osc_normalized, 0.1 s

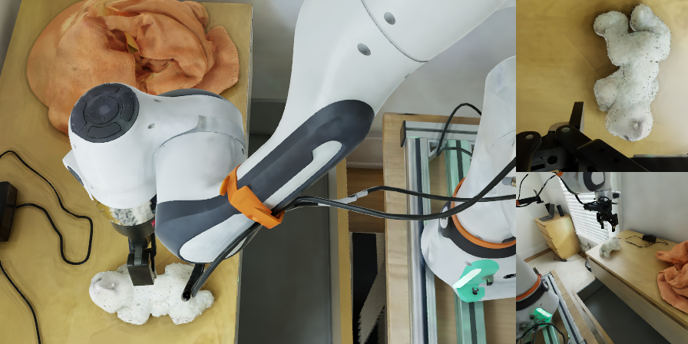R 491 102 175, 1 1 -100, -14 99 1, 88. Camera 308 432 1033, 4 -48 -88, -100 -9 0

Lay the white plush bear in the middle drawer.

[0.007, 0.016, 0.002, 0.002, -0.001, 0.008, -1.00]
